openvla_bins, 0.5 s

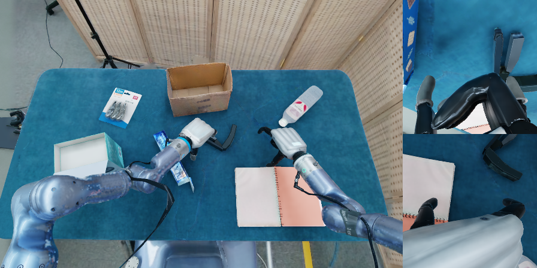R 218 50 768, -43 34 84, -16 -94 30, 105, tips 10 68 137, 5 159 139, -8 82 87, -26 81 81, -40 82 67. L 5 43 805, 26 61 75, 62 -70 35, 97, tips 20 74 130, 31 160 133, 33 87 88, 41 86 64, 54 82 51. Camera 821, 0 -38 -93

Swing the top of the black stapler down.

104 115 155 105 126 121 255 128 128 128 128 128 128 128 128 128 128 128 128 128 128 128 120 129 126 128 125 134 255 128 128 128 128 128 128 128 128 128 128 128 128 128 128 128
